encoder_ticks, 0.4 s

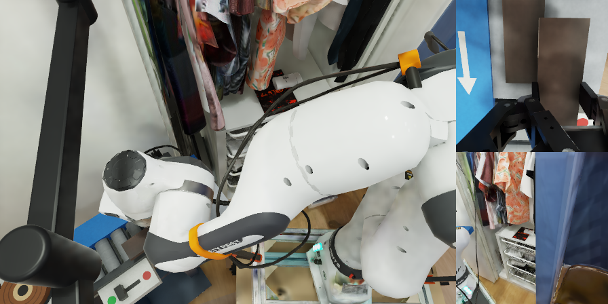R joints 73 -1 12 -138 0 139 -43, 495 -32 199, 4 2 -100, -63 77 -1, 45. Camera 322 146 968, 1 -45 -89, -100 -2 0
2882,2037,2190,480,2042,3626,1558,45

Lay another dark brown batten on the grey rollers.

2912,2183,2197,678,1981,3548,1653,5
